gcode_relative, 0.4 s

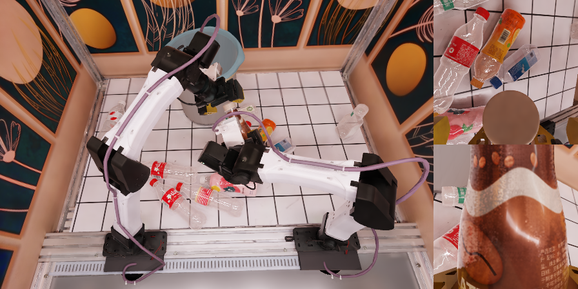R 277 -50 206, 86 -20 -48, 7 -87 49, 55. L 344 1 283, 15 -52 -84, 0 -85 53, 78. Camera -107 26 855, 49 1 -87, -2 -100 -2

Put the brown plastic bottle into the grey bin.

T1 G91 G1 X0.0 Y0.0 Z0.0 A0.0 B0.0 C0.0 S43.5
T2 G91 G1 X1.1 Y-7.6 Z-14.5 A0.7 B0.9 C-0.7 S79.2
